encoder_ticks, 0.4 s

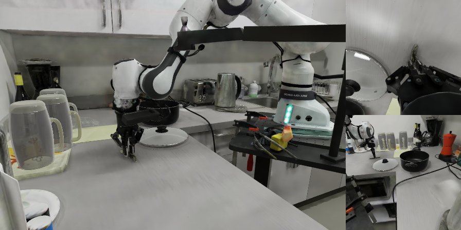R joints 30 55 14 -90 -21 143 74, 504 458 16, -1 0 -100, 32 95 -1, 19. Camera -43 1047 373, 50 -83 -26, -86 -51 0
2384,2677,2207,1022,1807,3672,2886,19

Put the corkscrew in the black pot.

2377,2658,2213,1010,1811,3663,2881,0
